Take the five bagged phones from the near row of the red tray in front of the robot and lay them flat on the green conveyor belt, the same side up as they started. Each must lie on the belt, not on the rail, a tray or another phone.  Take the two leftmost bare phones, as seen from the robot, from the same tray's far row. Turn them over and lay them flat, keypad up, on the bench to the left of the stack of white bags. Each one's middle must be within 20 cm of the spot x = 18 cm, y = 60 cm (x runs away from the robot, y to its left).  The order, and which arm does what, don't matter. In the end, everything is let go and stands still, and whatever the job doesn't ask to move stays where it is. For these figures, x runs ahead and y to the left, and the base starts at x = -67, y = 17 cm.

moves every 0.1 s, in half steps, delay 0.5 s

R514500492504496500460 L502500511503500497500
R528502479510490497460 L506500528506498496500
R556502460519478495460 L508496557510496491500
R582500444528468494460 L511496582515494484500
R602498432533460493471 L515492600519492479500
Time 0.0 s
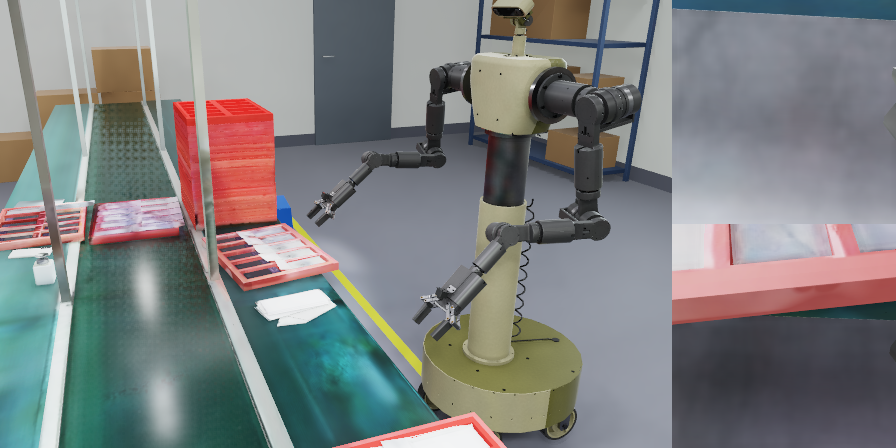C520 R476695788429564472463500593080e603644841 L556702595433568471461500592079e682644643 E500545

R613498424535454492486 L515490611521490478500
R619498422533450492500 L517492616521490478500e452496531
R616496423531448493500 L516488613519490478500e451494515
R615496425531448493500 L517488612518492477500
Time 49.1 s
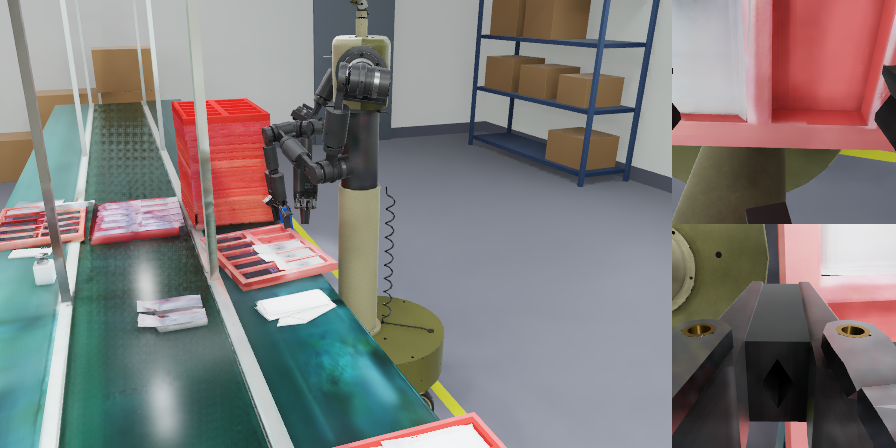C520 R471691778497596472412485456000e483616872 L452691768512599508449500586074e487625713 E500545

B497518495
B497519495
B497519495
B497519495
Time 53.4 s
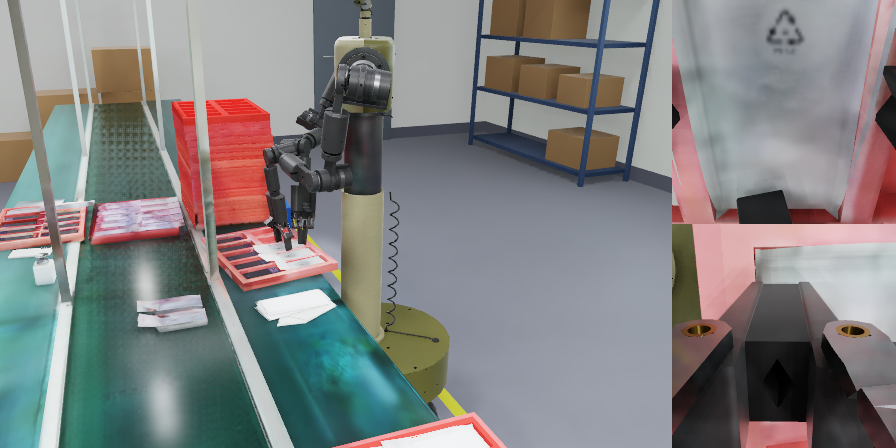C520 R469704761496596471411484457000e490617854 L454707754512599507452499588075e486625693 E500545

R492498495
R492498495
R492498495
R490498495
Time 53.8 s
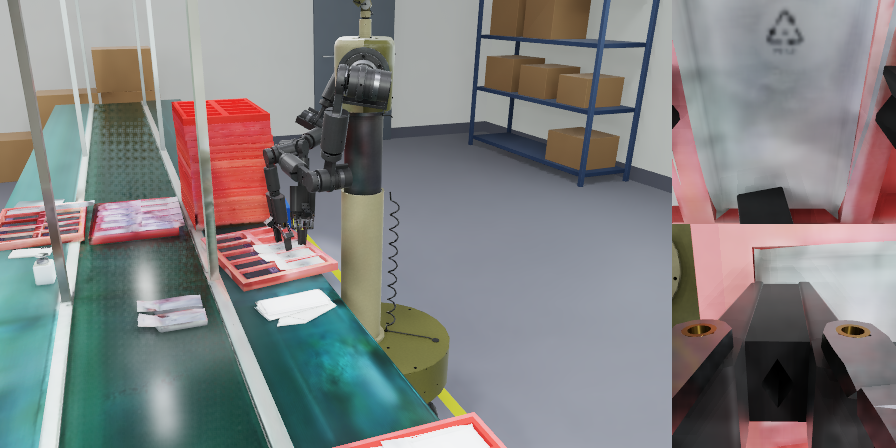C520 R469704761498596472411486457000e490616853 L454707754512599507452500588075e486625693 E500545

R494496498
R496494498
R496494498
R496492500
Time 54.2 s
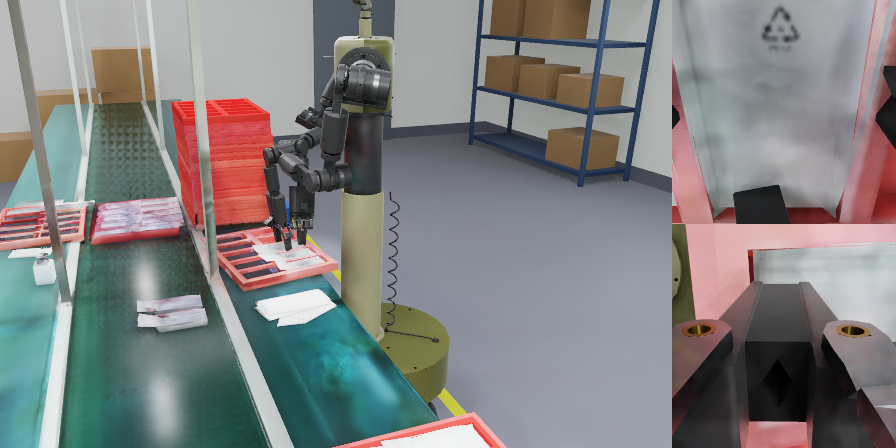C520 R469704760498596472411486457000e490615852 L453707754512599507452500588075e485625693 E500545

R496492500
R498490498
R496488498
R496488500
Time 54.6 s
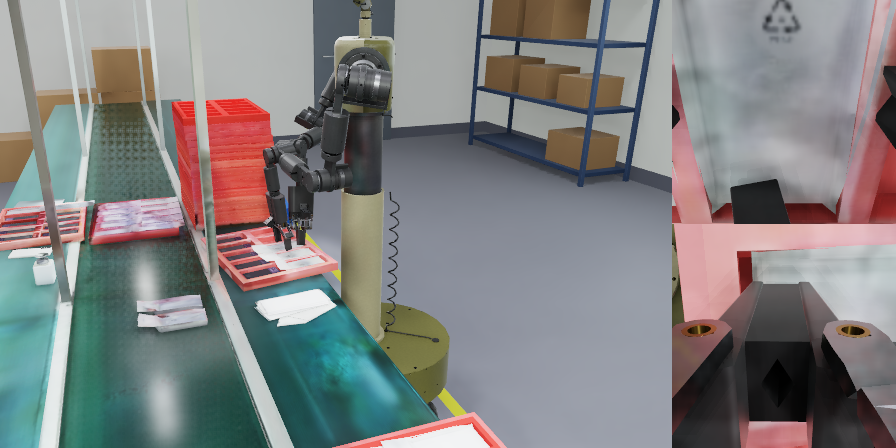C520 R468704760499596472411486456000e489615851 L453707754512599508452499588075e486625693 E500545

R496488498
R496488498
R496488498
R496488498
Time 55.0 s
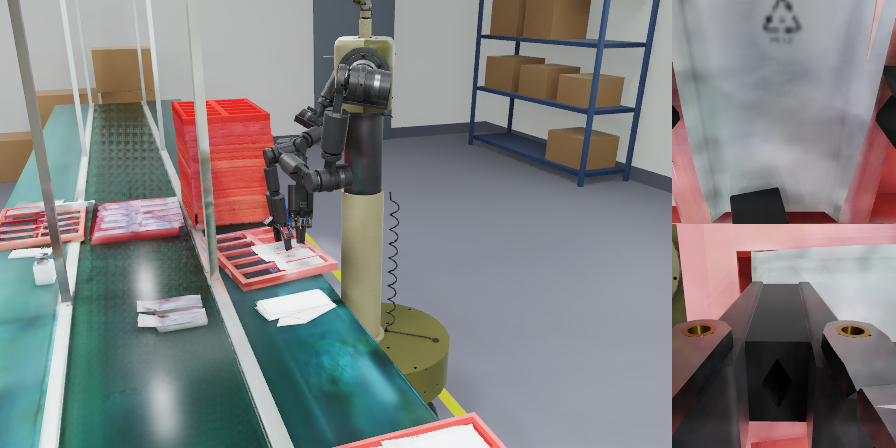C520 R468703760499596473411486457000e488615851 L453707754512599508452499588075e486625693 E500545

R496488498
R494486498
R494486498
R494488498
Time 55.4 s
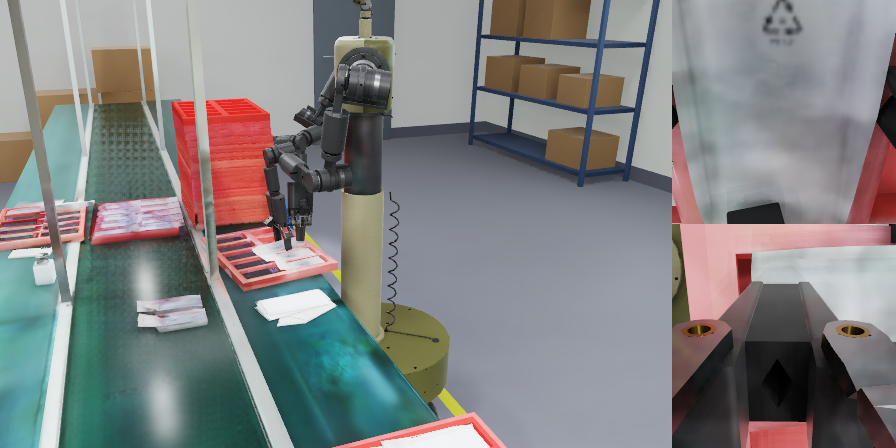C520 R468700760499596473411487457000e488614852 L453707754512599508452499588075e486625693 E500545

R494488498
R494488498
R494488498 L500494500500498500493
R494488498 L500488500500498500493
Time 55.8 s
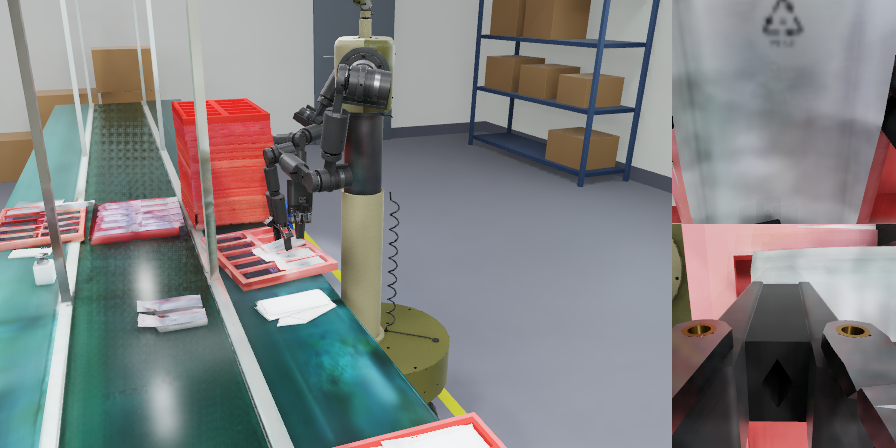C520 R467698760499596473411487457000e487614852 L453707754512599508452499588075e486625693 E500545

R494492498 L500486500500500500489e490496495
R496498498 L500488500500500500494e490496495
L498492500500500500494
L500492500
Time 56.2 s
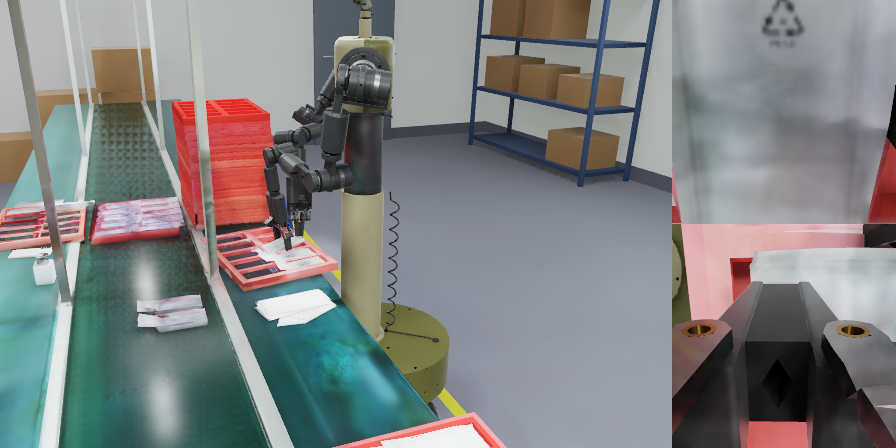C520 R467695760499596473411487457000e486613851 L453706754512599507452499588074e485625693 E500545

L500492500500500500491
L500494500500500500494
L500496500500500500485
L502496500500500500491
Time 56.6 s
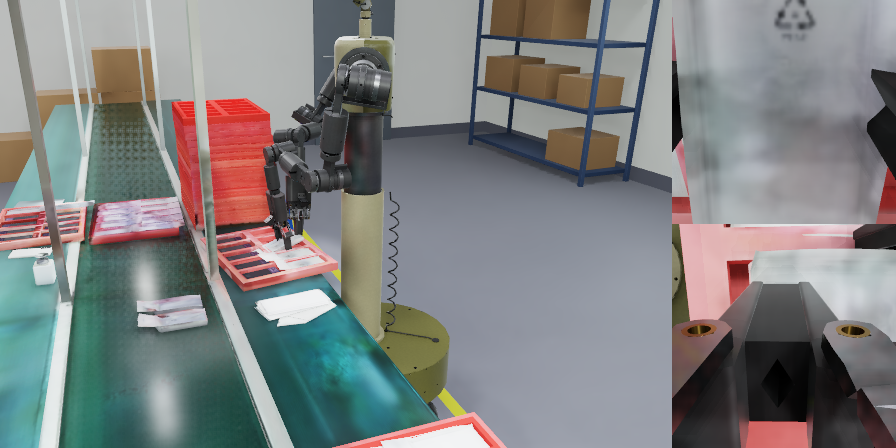C520 R466694759499596473411486457000e486613851 L454705753512599507452500588063e485625692 E500545

L502498502500500500491
L500500502500500500491
hold
hold
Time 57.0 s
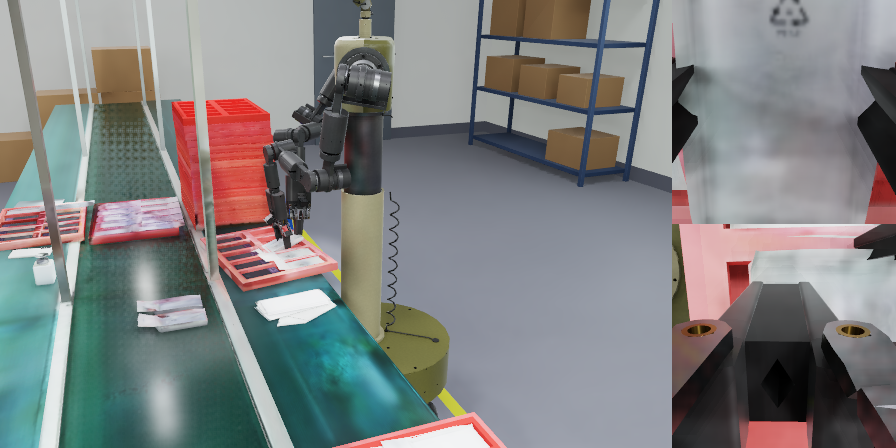C520 R466694759498596472411486457000e486613851 L453704754512599507452500587059e484625692 E500545

R515494509
R529490516
R539492519 L502494500
R544492525 L502490500
R533494518 L502482502
R521496511 L502474502
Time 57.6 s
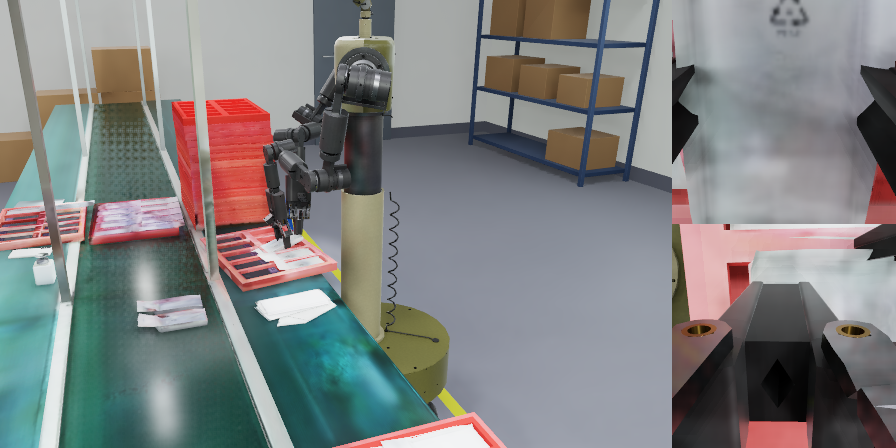C520 R466693759498596472411485457000e486613852 L453704753512599507452500587059e484625692 E500545

R512498505 L502470500
R506500504 L500468496
L497460464
L497454432
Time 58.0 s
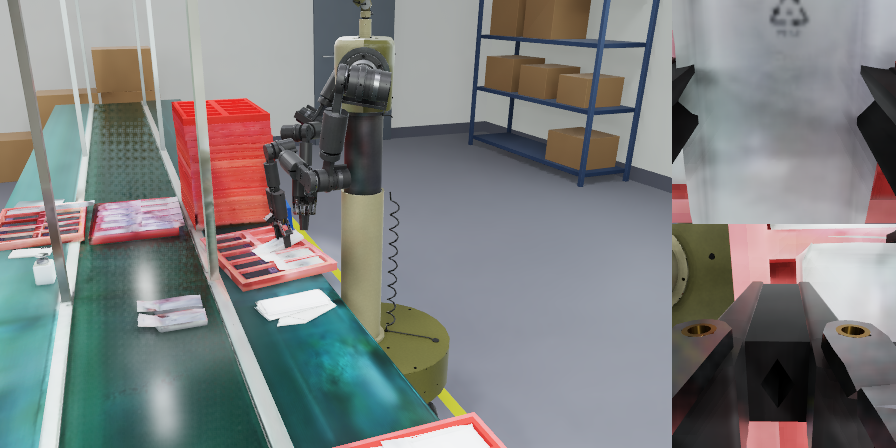C520 R472691763497596471411484457000e487615856 L454702753512599506452500588059e484625692 E500545

L494476394
L493496372
L494502366
L494500366
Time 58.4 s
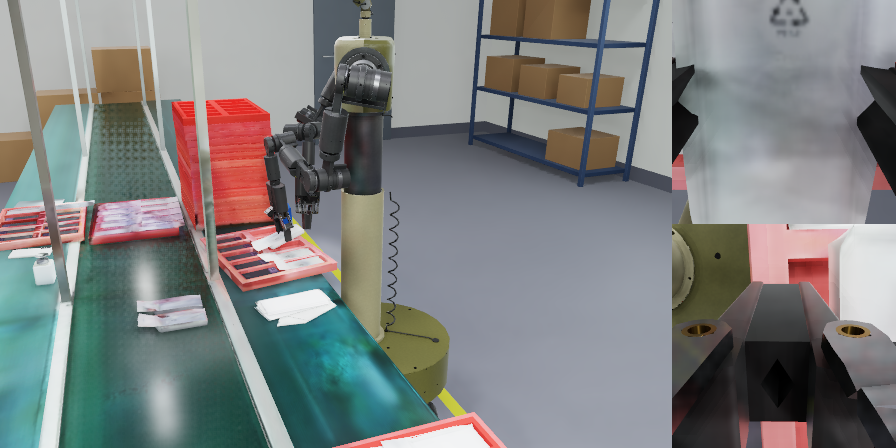C520 R474690764497596471411484457000e488616857 L454695752512599507453500588059e484625691 E500545

L492500366498500502490e539500411
L490502364496502506490e546496412
L478506369496502506490
L462506372497502508490
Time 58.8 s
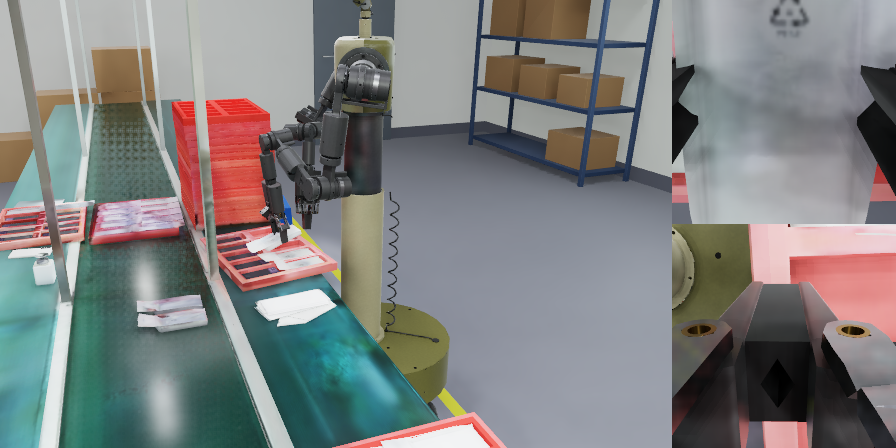C520 R474690764497596472411484457000e488616858 L452690730512599507453499588059e486627675 E500545

L447508380495504508490
L435512384495504508490
L431512383497504510490
L433510385497504510490e507472453
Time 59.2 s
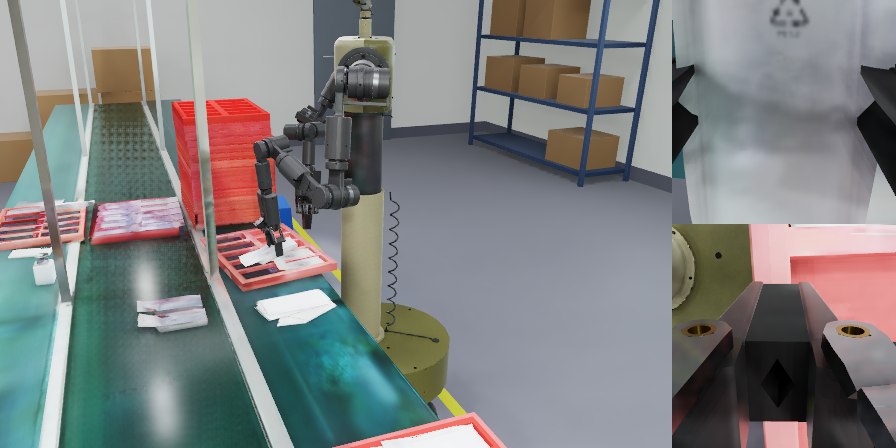C520 R474690764497596472411484457000e488616858 L450691701509599505454500589059e493626655 E500545

L433510385495504510490e503474464
L434512387495504510490
L431510385495504510490
L431508385495504510490
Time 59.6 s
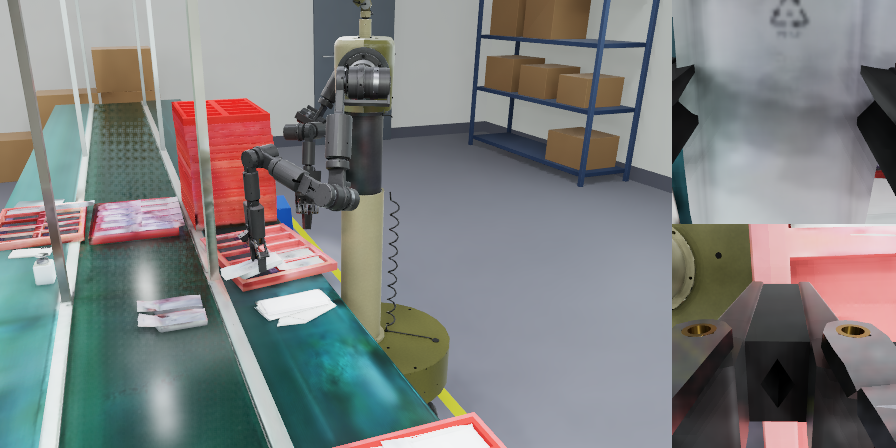C520 R474690764497596472411484457000e488616857 L438692675503600503458498591059e495620638 E500545

L431510385495504510490
L432510387497502510490
L432508389497502510490
L432508391497504510490
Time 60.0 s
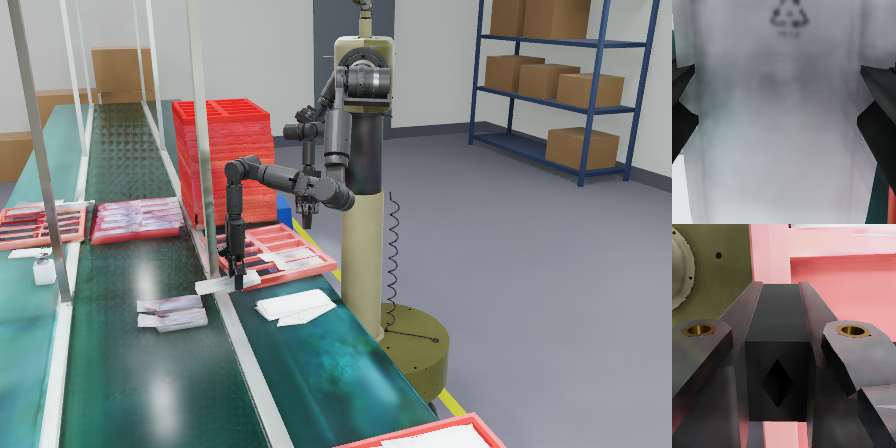C520 R474690764497596472411484457000e488616857 L424695650495600499462499593059e494613629 E500545

L443522410497502508490
L455538429496500506490
L473548462498502504490
L489552489498500504490
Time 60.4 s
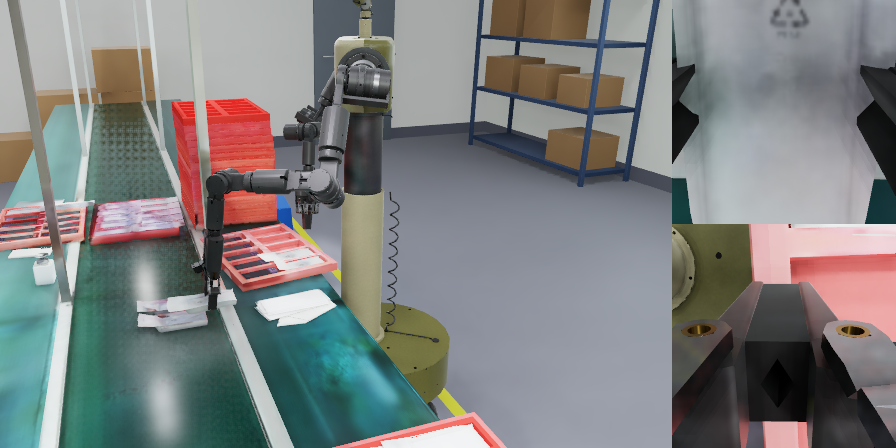C520 R474690764497596472411484457000e488616857 L409698625487599496466499594059e490606623 E500545

L496538498
L500522500
L498508500
hold
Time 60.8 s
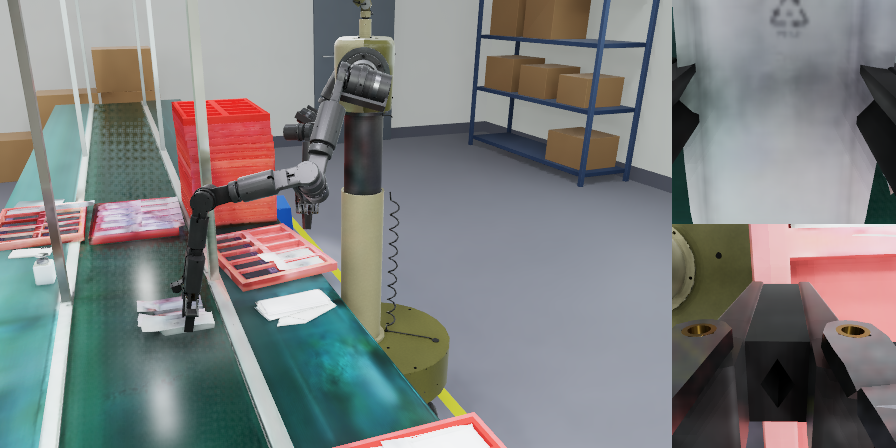C520 R474690764497596472411484457000e488616857 L399704606482598494468500595059e482602624 E500545

hold
hold
hold
L500500500500500500518
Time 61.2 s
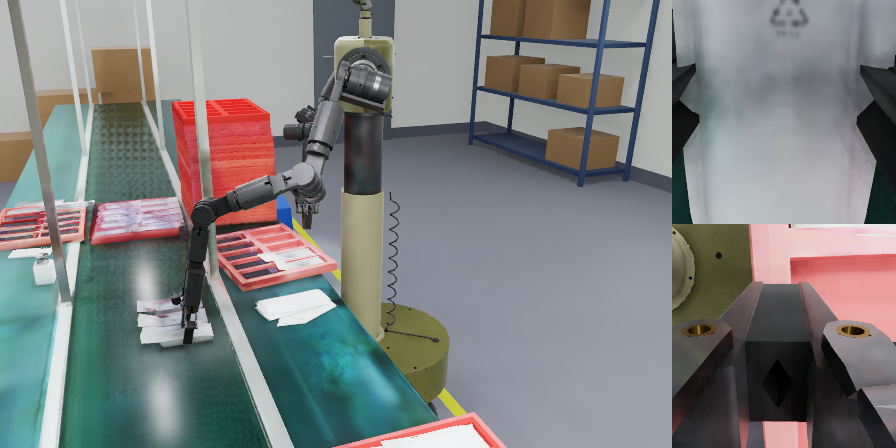C520 R474690764497596472411484457000e488616857 L398711606481598494468500595059e480604627 E500545

L500500500500500500518
L500500500500500500516
L500500500500500500506
hold
hold
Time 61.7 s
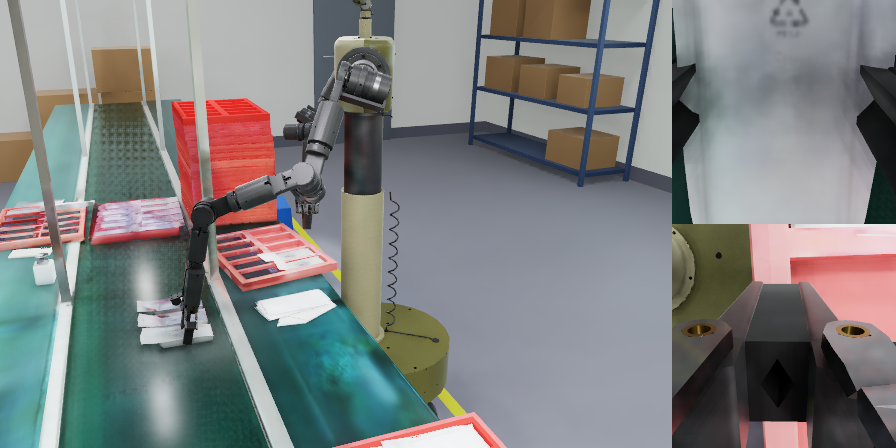C520 R474690764497596472411484457000e488616857 L398711606481598494468500595059e480603627 E500545

hold
L500484500
L500470500
L511444515502498496500
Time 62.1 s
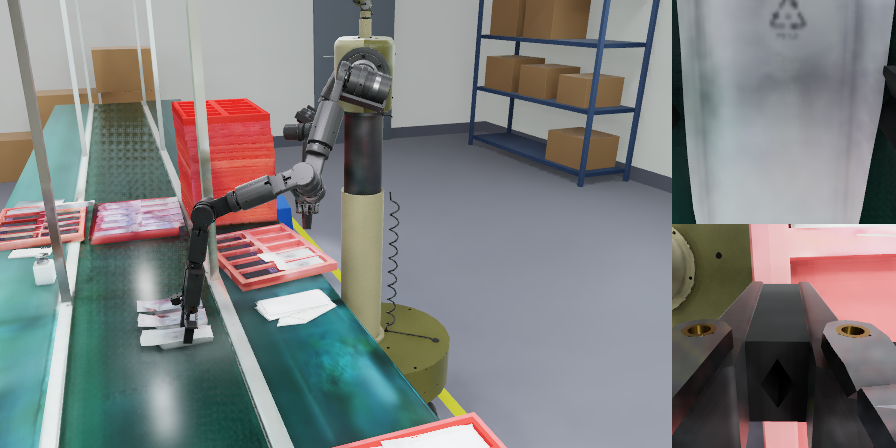C520 R474690764497596472411484457000e488616857 L398711606481598494468500595074e480603626 E500545

L522420532504496494500
L543440569503496492500
L562470602505494492500
L570484613505494490500
L571486615505496488500
L568488615505496490500
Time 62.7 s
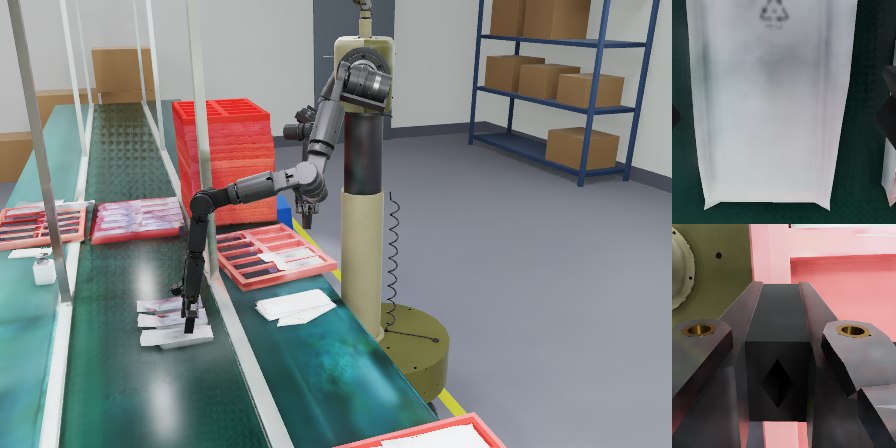C520 R474690764497596472411484457000e488616857 L399702609482598494467500595074e483603624 E500545

L568488615505494490500e519542541
L568486615505494488500e512544551
L567486618505492488500
L567486618505494490500
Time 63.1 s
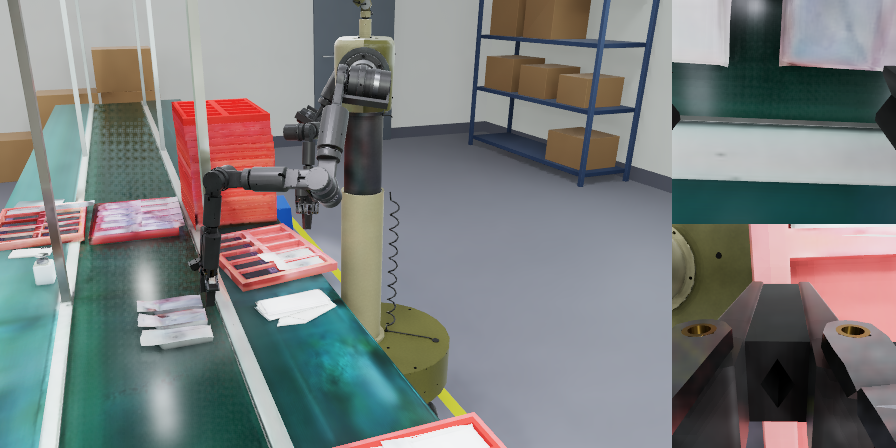C520 R474690764497596472411484457000e488616857 L411694630489599497462498592074e490607624 E500545

L567484618505494490500
L566486616503494490500
L567486618503496490500
L561486622503496492500
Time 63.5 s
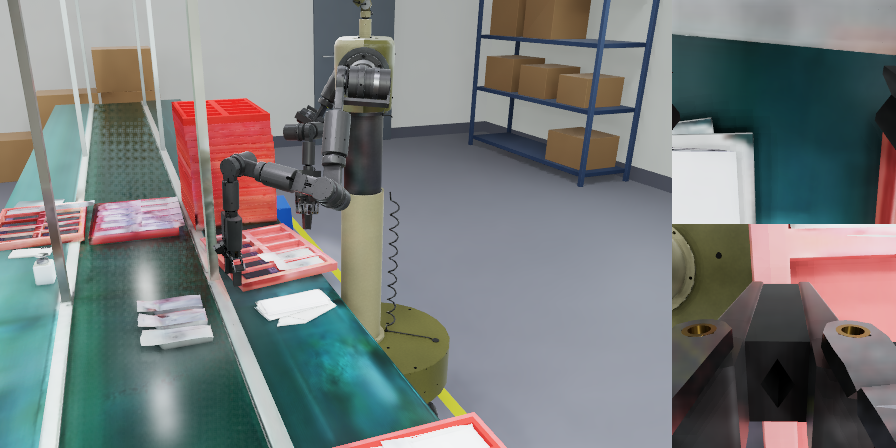C520 R474690764497596472411484457000e488616857 L426692655498600501457498590074e493615632 E500545

L553488625503496492500e503532602
L537492630504496494500e498526612
L522496637504496496500
L516498635
